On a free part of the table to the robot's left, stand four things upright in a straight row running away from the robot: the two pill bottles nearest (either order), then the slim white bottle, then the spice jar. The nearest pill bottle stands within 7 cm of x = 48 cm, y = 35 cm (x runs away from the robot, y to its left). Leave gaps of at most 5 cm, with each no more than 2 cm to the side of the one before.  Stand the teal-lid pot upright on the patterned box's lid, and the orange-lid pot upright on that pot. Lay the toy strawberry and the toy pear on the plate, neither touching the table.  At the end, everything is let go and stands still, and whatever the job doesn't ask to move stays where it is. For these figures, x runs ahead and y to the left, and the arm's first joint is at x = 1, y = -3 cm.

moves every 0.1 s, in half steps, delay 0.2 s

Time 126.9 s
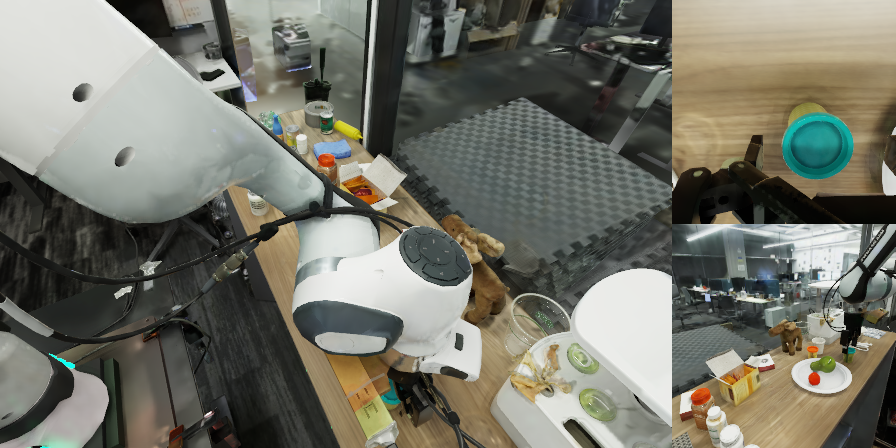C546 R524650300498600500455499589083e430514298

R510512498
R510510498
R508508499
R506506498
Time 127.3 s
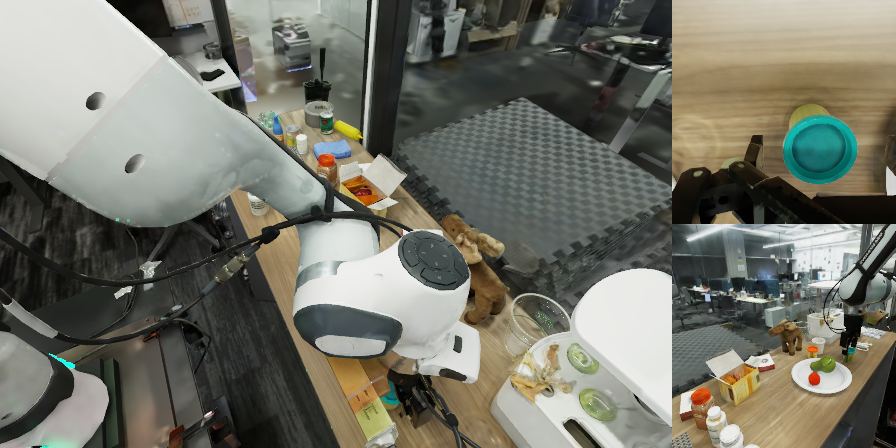C546 R525652300499600500455500589083e431515298

R504504499
hold
hold
hold
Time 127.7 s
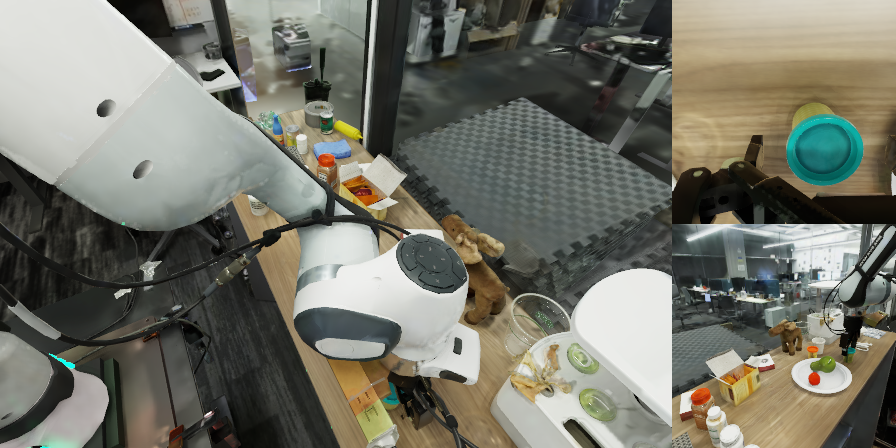C546 R525653299499600500455500589083e432515298

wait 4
R498500501500500500460
R498500501500500500460
R498500501500500500460
R498500501500500500460
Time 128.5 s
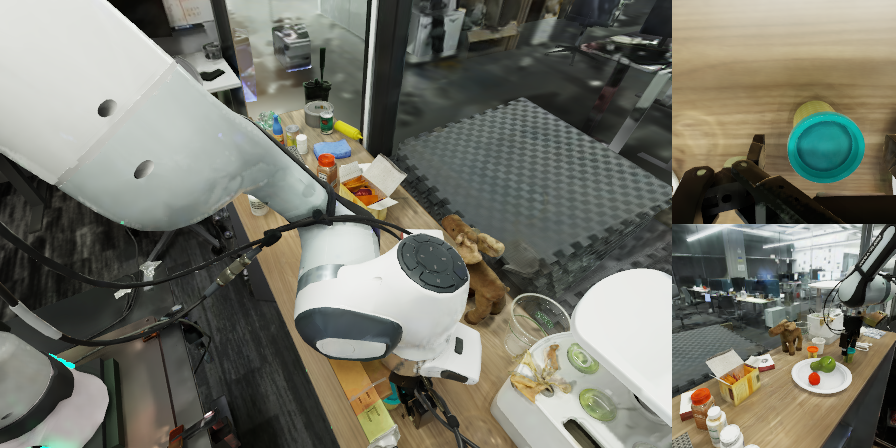C546 R526652299500600500455500589070e432515298

R498500501500500500460
R498500501500500500460
R498500501500500500460
R498500501500500500460
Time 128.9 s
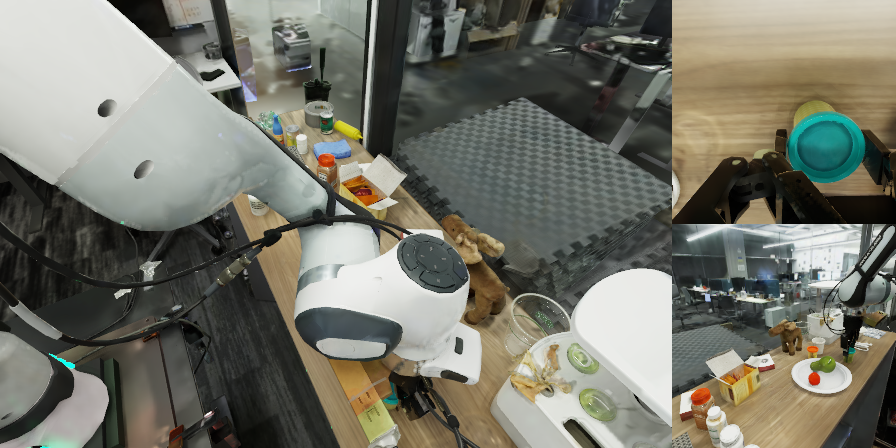C546 R526652299500600500455500589051e432515298

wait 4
R498474501
R497446503
R492414513
R485386524
R476380539
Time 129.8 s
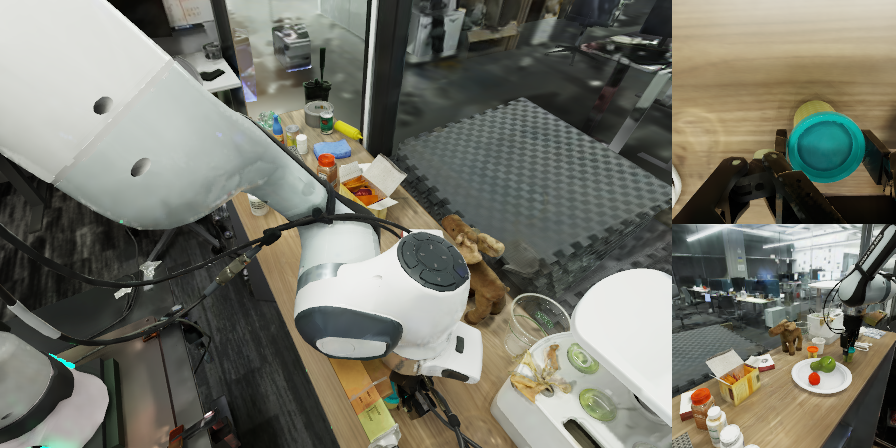C546 R526650300501600500455500589051e430514298

R468384546
R462400552495504504490
R457416556495504504490
R452432562494504502490
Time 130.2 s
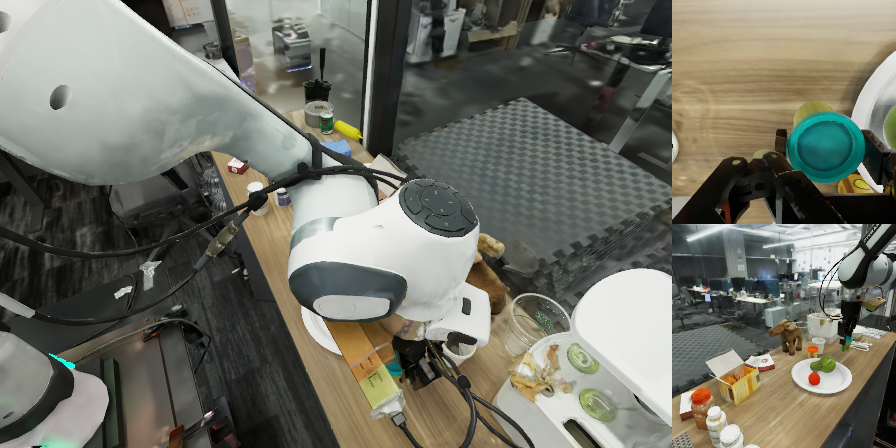C546 R525635308501600503453498588051e422509297

R449440565494504502490
R445448567492506503490
R444452567492506503490
R445456567492506503490
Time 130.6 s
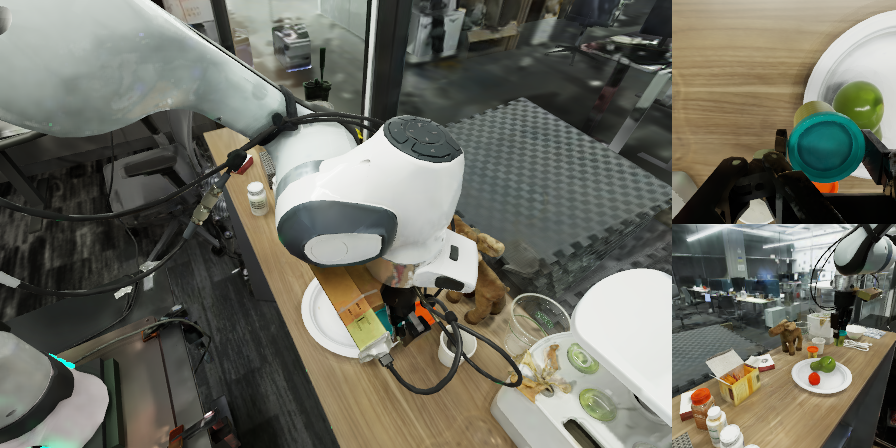C546 R521627320501600503453498588051e416507298

R445458567492506503490
R445462567492506501490
R447464566494506500490
R447468566494506500490
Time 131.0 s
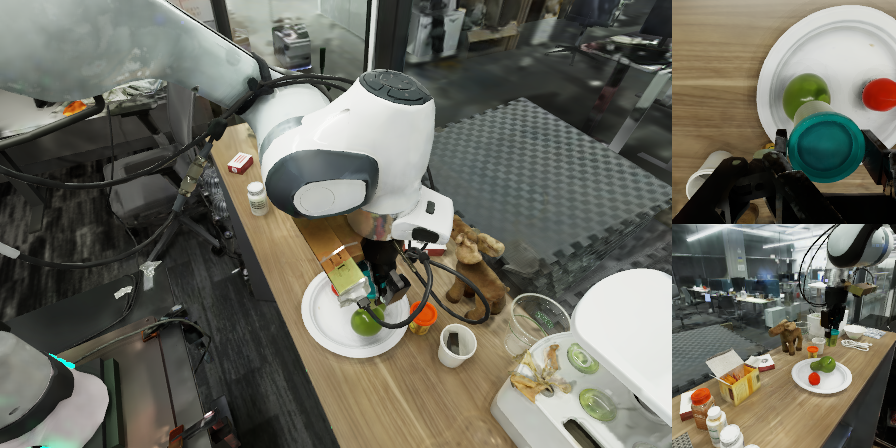C546 R516622333500600503453497588051e412505299

R447470564492506501490
R447474564492506501490
R449476565492506501490
R452478566492506501490
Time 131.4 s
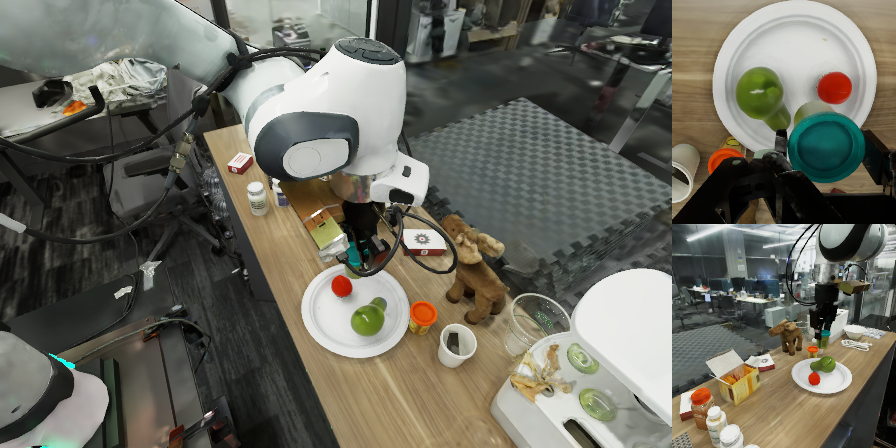C546 R510619346500600503453497588051e409504301

R454478566492506501490
R456478567491506499490
R459476568491506499490
R461478569491506499490
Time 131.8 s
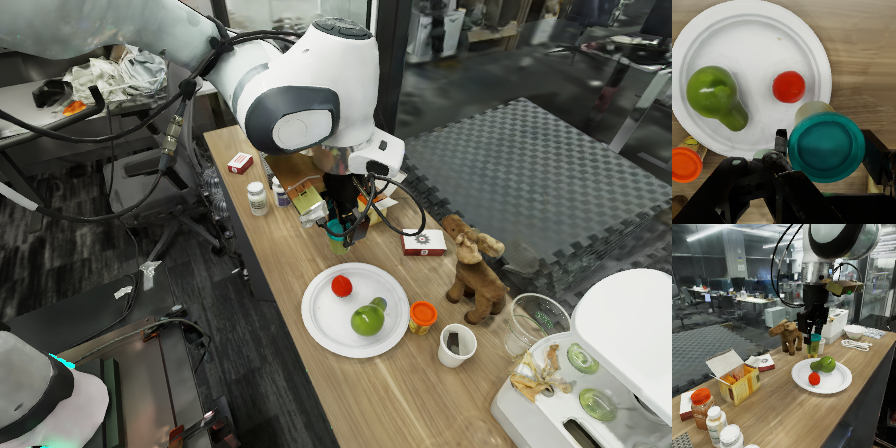C546 R503619360499600504453497588051e408504303

R464480571491506499490
R468482569491506499490
R471486572491506499490
R473492573491506499490
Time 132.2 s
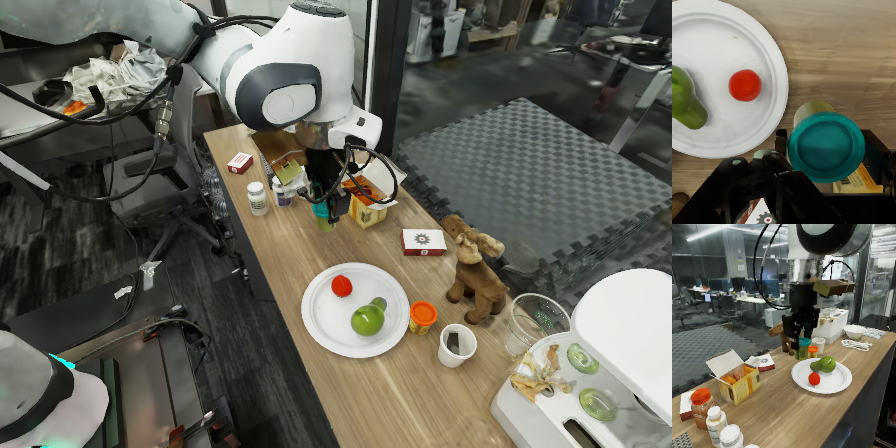C546 R496617372500600504453497588051e407504305

R474494575492506501490
R477496577490506502490
R477498577489506500490
R477498578491506499490
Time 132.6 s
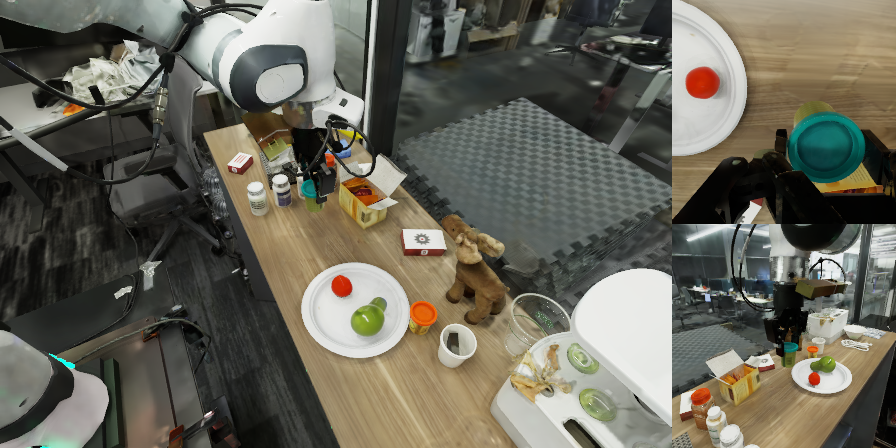C546 R490616385499600504452496588051e407505309

R478498580491506499490
R478498580491506499490
R480498580491506499490
R480500580490506497490
